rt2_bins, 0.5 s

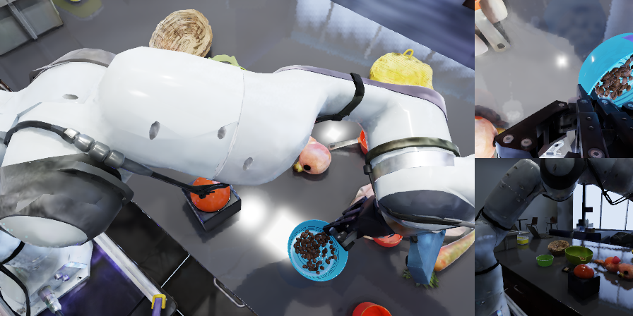R 409 -475 90, -23 34 -91, -97 2 25, 3. Camera 172 -426 723, 34 29 -89, 63 -77 -1

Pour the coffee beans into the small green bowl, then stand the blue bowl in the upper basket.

0 128 175 183 105 121 95 254
